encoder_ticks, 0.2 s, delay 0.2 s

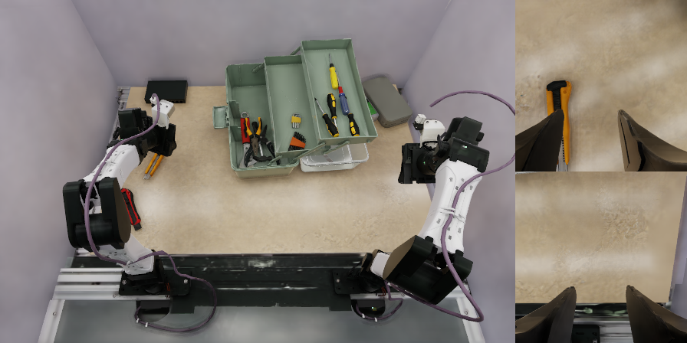R joints -28 72 73 -65 -13 -26, 236 -409 216, 48 0 -88, 0 -100 0, 46. L joints 7 93 59 -9 20 20, 423 305 119, 70 -27 -66, -38 -93 -3, 53. Camera -161 15 972, 48 -1 -88, -1 -100 0
1734,2866,2879,1303,1901,1750,46,2125,3107,2725,1942,2278,2279,53

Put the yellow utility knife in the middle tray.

1734,2866,2879,1303,1901,1750,47,2212,3140,2683,2003,2360,2328,53
